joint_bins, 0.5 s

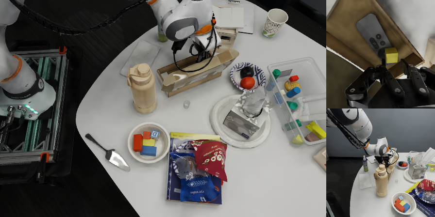R joints 20 42 -8 -103 -4 157 40, 684 142 49, 21 -5 -98, 38 92 4, 40. Camera 468 -476 909, 3 43 -90, 100 -6 0

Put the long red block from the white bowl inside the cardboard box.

133 97 126 111 125 114 131 117
